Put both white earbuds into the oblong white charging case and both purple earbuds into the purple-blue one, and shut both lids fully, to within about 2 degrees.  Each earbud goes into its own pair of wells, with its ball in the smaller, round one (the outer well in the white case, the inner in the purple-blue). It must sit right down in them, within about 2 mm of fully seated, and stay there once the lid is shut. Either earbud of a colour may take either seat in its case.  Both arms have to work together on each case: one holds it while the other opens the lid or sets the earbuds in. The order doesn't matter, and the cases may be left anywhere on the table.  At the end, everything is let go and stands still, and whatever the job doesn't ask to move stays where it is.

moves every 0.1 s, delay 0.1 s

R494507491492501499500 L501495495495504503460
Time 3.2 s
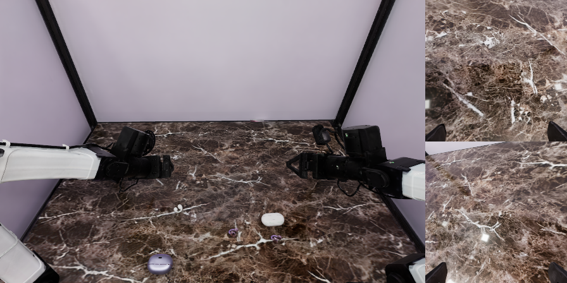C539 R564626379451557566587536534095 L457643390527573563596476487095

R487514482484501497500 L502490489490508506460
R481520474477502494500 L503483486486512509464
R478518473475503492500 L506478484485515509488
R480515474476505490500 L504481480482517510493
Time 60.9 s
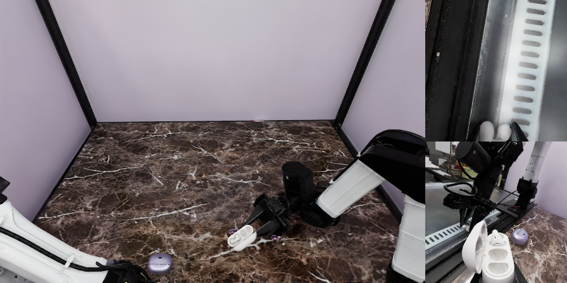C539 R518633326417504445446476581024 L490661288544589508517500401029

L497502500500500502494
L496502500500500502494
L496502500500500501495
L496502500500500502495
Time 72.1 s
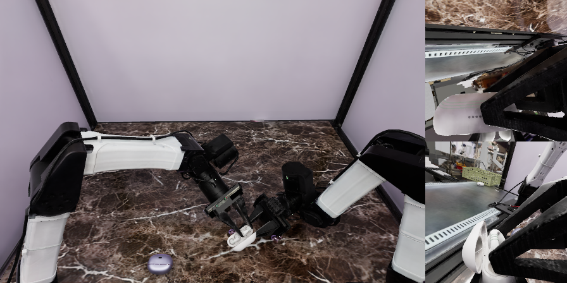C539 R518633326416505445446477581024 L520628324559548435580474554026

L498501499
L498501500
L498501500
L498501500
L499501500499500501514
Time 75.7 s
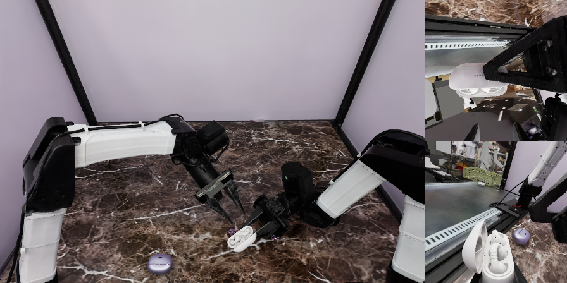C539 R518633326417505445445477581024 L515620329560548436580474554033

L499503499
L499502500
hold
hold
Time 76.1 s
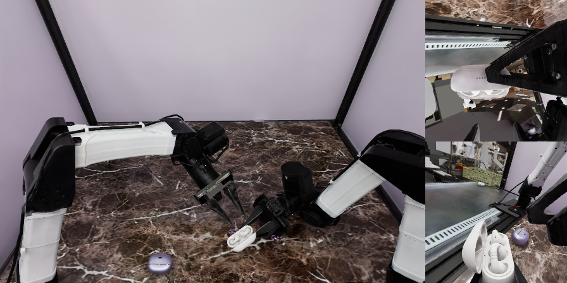C539 R518633326417505445445477581024 L515621329559548435580475555033

hold
L500501497506500506494
L501502494511500512494
L501502491517499516488
L502500491521498518488
L500503494524496519488
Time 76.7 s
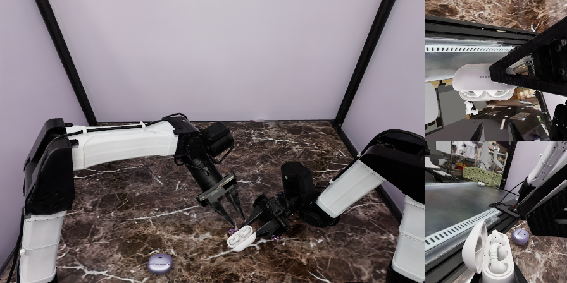C539 R518633326417505445445477581024 L516621326554557438583477552021

L498503498526494520490
L498503500527492518492
L498502502528491517494
L497501503529490515495
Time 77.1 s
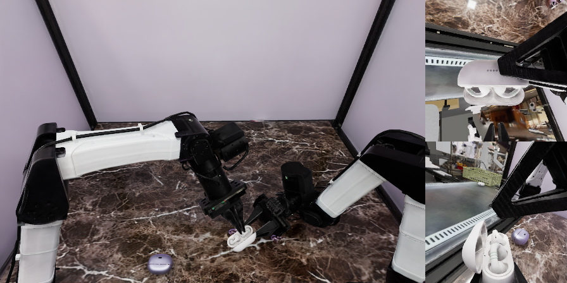C539 R518633326417505445445477581024 L517622320543578454586481548002

L499500505531489514500
L504502501531488513500
L509503497531488513500
L514508494530488513500
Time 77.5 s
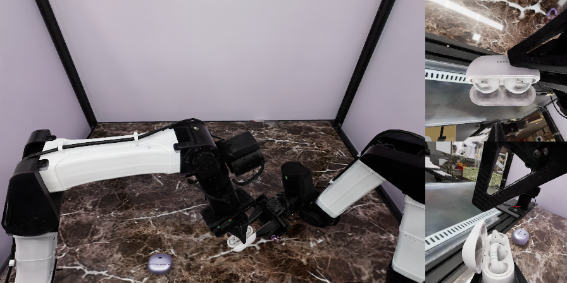C539 R518633326417505445445477580024 L518622314535591476586479547000

L517515494530488514504
L512533507523488514500
L505544519517490513500
L498536525512492509500
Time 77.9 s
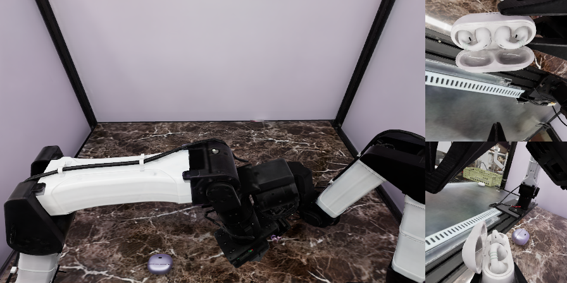C539 R518633326417505445445477580024 L523623307530595493585476546000

L498524527510493506500
L498515526508495503500
L496508527507496502500
L493506530507497502500
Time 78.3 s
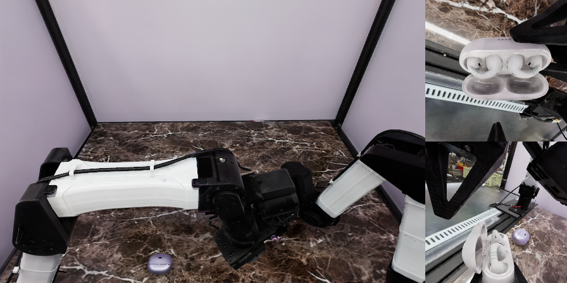C539 R518633326417505445445477580024 L521628311525597498584479549000

L490500532507497501500
L491498530507499501500
L492496526507500500500
L494497522507501500500
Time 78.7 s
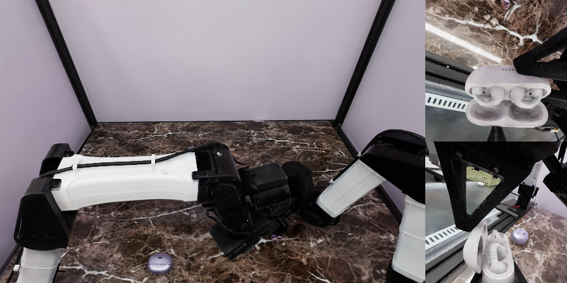C539 R518633326416505445446477581024 L519628316524597499583480552000

L495499518507500501500
L495493515507500501500
L495484511507500500500
L494477510507501500500
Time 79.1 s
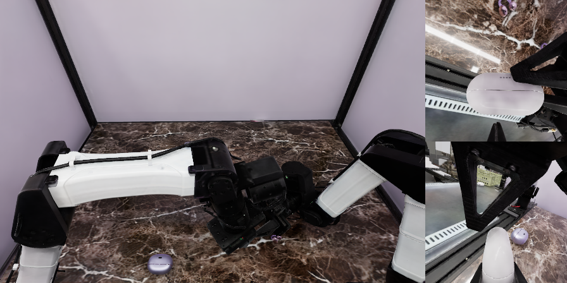C539 R518633326417504445446477581024 L518628317524597499583480552000

L493469509507501500500
L495472509507501499500
L494480509507501500500
L494490509506500502500
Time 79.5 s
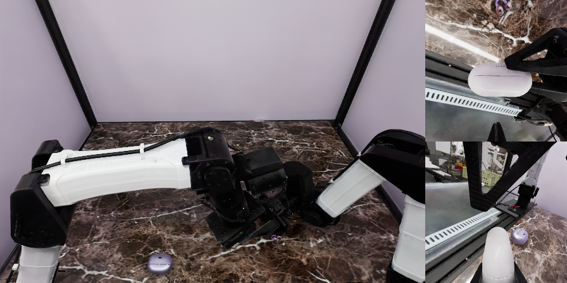C539 R518633326417504445446477581024 L517622317525597499583479552000

L496494510506500502500
L498494510507500501500
L499496510507500501500
L499497509506501501500
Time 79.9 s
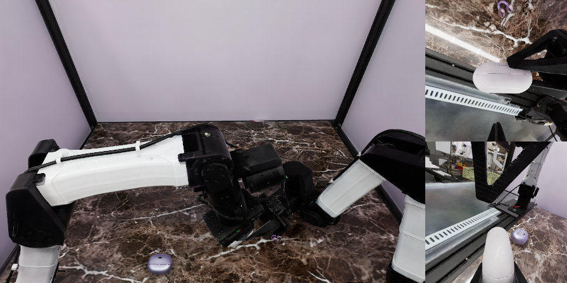C539 R518633326417504445446477581024 L516621318524597501583479552000

L500498508504501500500
L500500505
L500502502
L500502501
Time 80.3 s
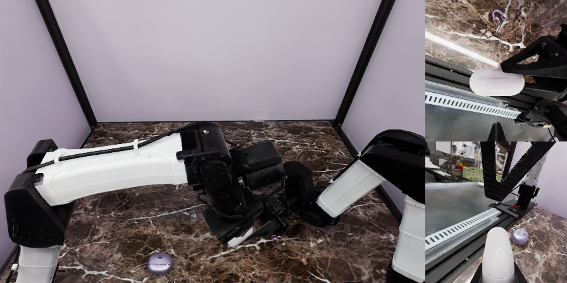C539 R518633326417504445445477580024 L516620320524597504584477550000

L500502500
L500502500
L500502500
L500502500
L500502500
L500502500
L500502500
L500502499
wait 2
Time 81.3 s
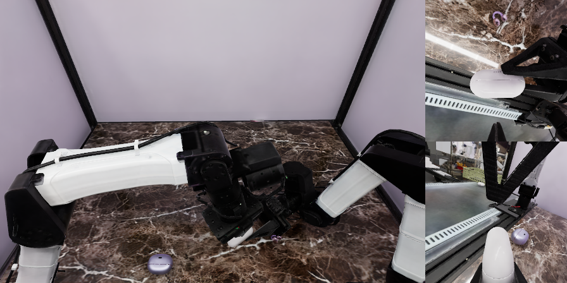C539 R518633326417504445445477580024 L516620320524597504584477550000

hold
hold
hold
hold
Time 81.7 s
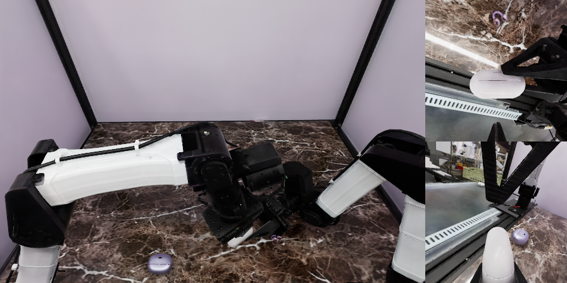C539 R518633326417504445445477580024 L516620320524597504584477550000

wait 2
R494503503497502496490 L486498505501504501540
R488506506494504492490 L472495509501508502540
R482508509491506488490 L460492513502512503532
R479511512488507485490 L457484515503514501505
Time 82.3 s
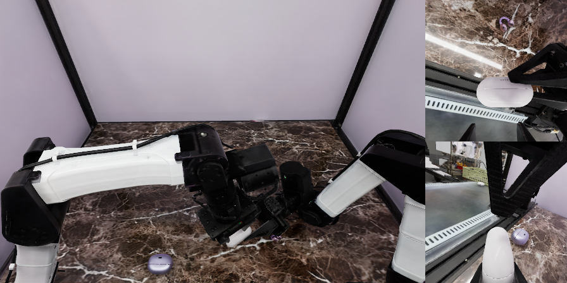C539 R516633327416506445445479581024 L509622322520598503586480547041

R479514514486508482490 L457483513503516500500
R480517514485509481490 L457487511502518501500
R480520513485509479490 L457492512501519502500
R481522512485509479490 L457494513501520502500
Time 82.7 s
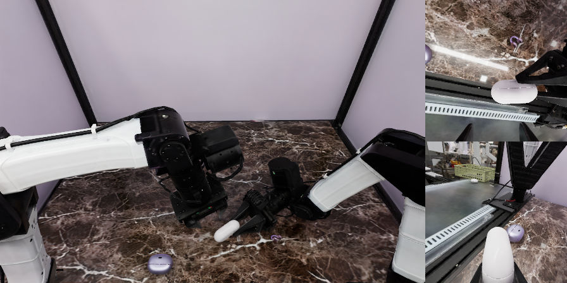C539 R510633329415510449448490585024 L498617327522598504590479537044

R481523512485508478490 L456495512501520503500
R481523513485508478490 L455496513501521503500
R482523513486508477490 L456497515500522503500
R483523511486508478490 L457499516500523503500
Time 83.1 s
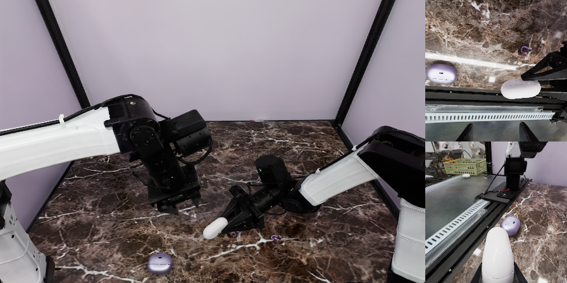C539 R503636333414519453453506588024 L485615333522598502595478523044

R483524510487508477490 L460502519500524503500
R483525510487508476490 L462505520499526502500
R484524510488508477490 L467506518499525502500
R484523511488508477490 L470508521499525501500
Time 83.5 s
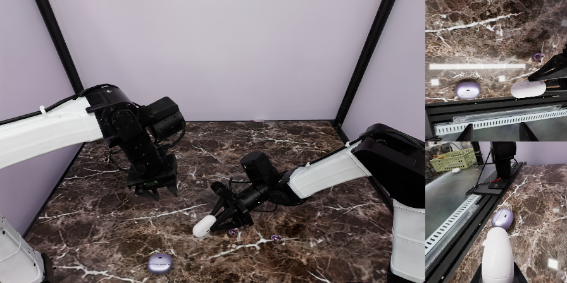C539 R497639336415529456460520589024 L473616342521598500598479507044

R485524510488508476490 L473509522499526500500
R487523509489507477490 L477509521499525499500
R487523508490507476490 L478511523499525499500
R489523507490506477490 L481514520498524499500
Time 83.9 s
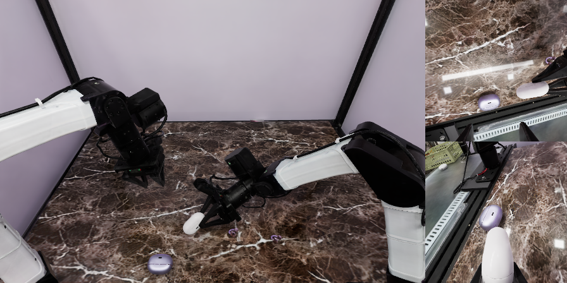C539 R489642340419542458471533590024 L463617353522597499597478487044

R490522507491506478490 L484516519498523499500
R495521505492505481490 L489515514497519499500
R499524502493504484490 L496511506497514500500
R501526501494503487490 L501508500497510500500
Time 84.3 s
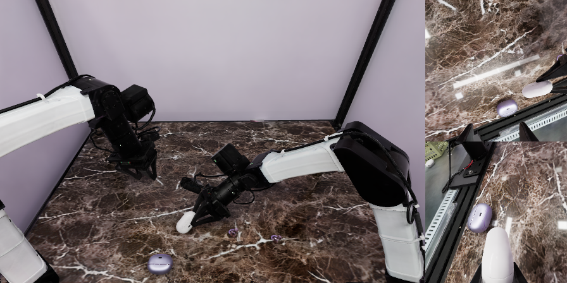C539 R485645342424551459479540589024 L457619359523597497594477474044

R501526501495503490490 L504506497496507500500
R500523501496502492490 L504506497496505500500
R499519501497502493490 L504506497496503500500
R498513502497502495490 L503506497496503500500
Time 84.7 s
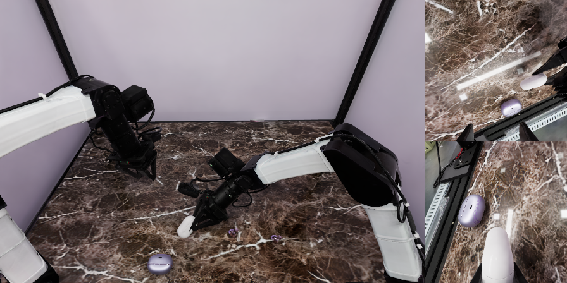C539 R485651342428555459484544588024 L457620359523597496592477469044

R499512501498501496490 L503505497496502500500
R500513501498501497490 L502502498497501500500
R501515501498501497490 L501500498
R500513501498501497490 L500498499
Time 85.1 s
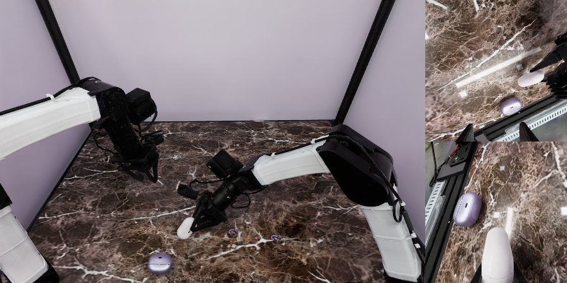C539 R485653342428556459485545588024 L458622358523597492592476468044

R500510501 L500497500
R500507501 L500497501
R499506501 L500497501
R499506501 L501497501
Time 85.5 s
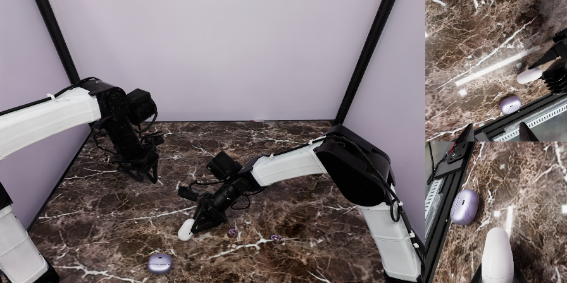C539 R485654342429557459486546588024 L458622358523597491592476468044

R499506501 L500498501
R499505501
R499502501
hold
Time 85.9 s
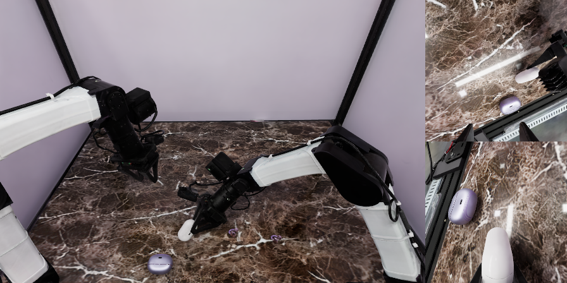C539 R485655342429557458487547587024 L458621358523597491592476468044

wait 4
R501502500
hold
hold
hold
R501502500500500500538
R501502500500500500538
R501501500500500500535
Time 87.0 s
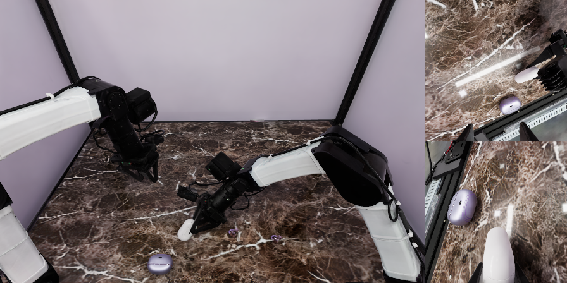C539 R485656342430558458487547587059 L458621358523597491592476468044

hold
R500497500
R500497500
R500497500
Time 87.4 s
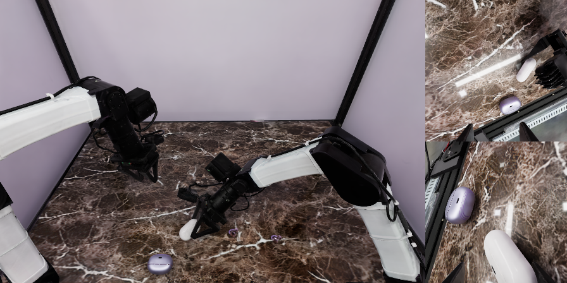C539 R485657343430558458487547587061 L458621358523597491592476468044

R500497500
R500497500
R505490503
R510484505
R517472508501500500530
R522459510502499500530
R515460505508494500519
R506469498514490500500
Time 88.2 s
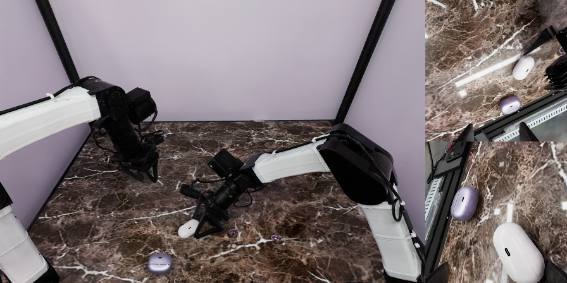C539 R488652344430559459488546588091 L458621358523597491592476468044

R497482491519486499500
R495492483522483497500
R494495481523482497500
R493494485524482497500
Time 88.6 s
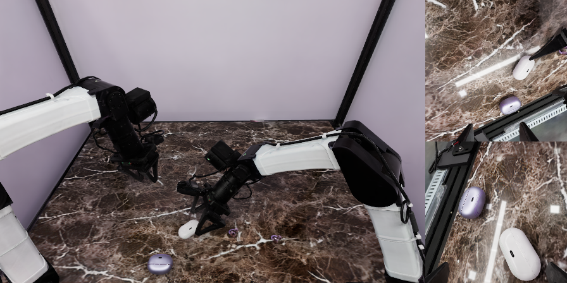C539 R486647342434565461477532592091 L458621358523597491592476468044

R494495489524482497500
R494497490523482496500
R494500489523481495500
R496505488522481494500
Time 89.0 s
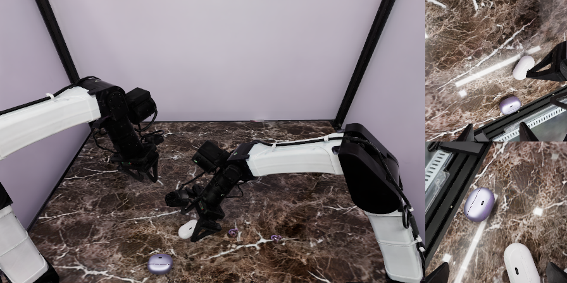C539 R482643337441573467458508591091 L458621358523597491592476468044

R497510488521480493500
R498513488520480492500
R498512489520480492500
R498510489521480492500
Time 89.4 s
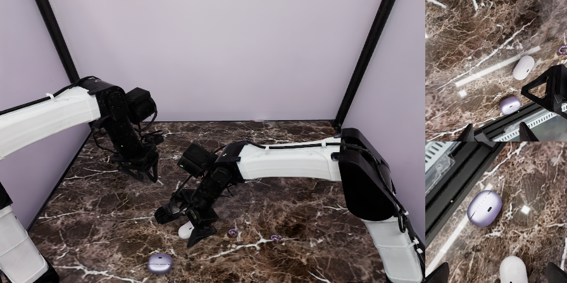C539 R478643333448581472442491581091 L458621358523597492592476468044

R499509489521479492500
R498508489520479492500
R499509490520479491500
R500510490520479491500
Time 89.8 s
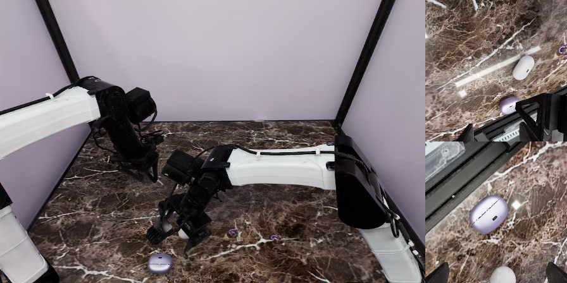C539 R474643329455587479427478565091 L458621358523597492592476468044

R501510490519478490500
R501510490519478490500
R500509491519478490500
R502510491519478489500
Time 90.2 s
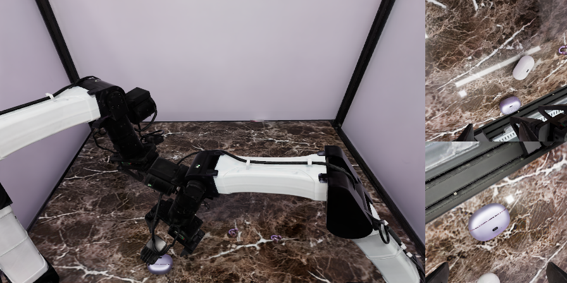C539 R471643325461591487415470544091 L458621358523597492592476468044

R506509495514484490500
R507509495513485490500
R509509497512486490500
R505508497512486491500
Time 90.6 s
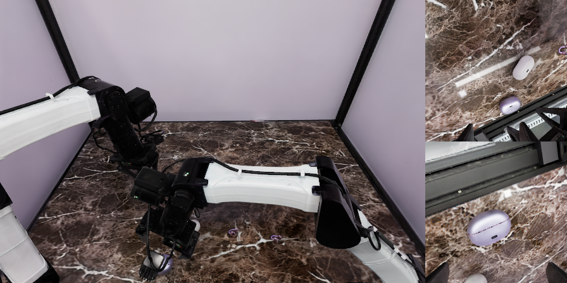C539 R469644323466594493409469528091 L458621358523597492592476468044

R504508494512485491500
R505509493511485490500
R506509494511486490500
R508509496510488491500
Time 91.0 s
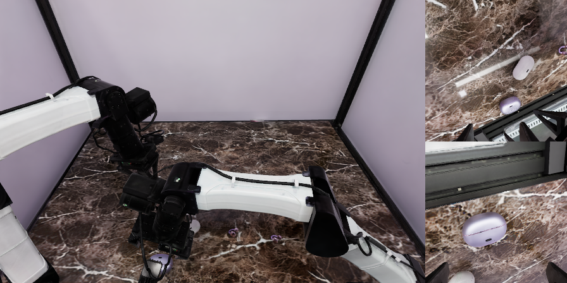C539 R466643321468595498406469510091 L458621358523597492592476468044

R512509499507492491500
R512508501505495492500
R510507502503498494500
R510508502502499494500
